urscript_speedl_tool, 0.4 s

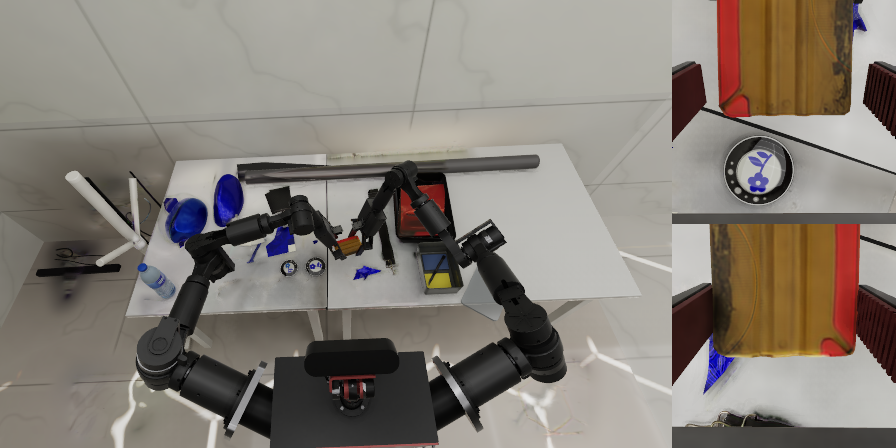R 39 1156 669, -32 94 -11, -32 0 95, 72. L -17 1143 649, 31 94 11, 34 0 -94, 84. Camera 1289, -2 83 55, 100 3 0

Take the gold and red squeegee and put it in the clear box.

speedl(in_tool([-0.019, 0.001, -0.030, 0.00, 0.00, 0.00]), a=5) # right
rq_move(57) # right
speedl(in_tool([-0.005, 0.004, -0.054, 0.00, 0.00, 0.00]), a=5) # left
rq_move(0) # left
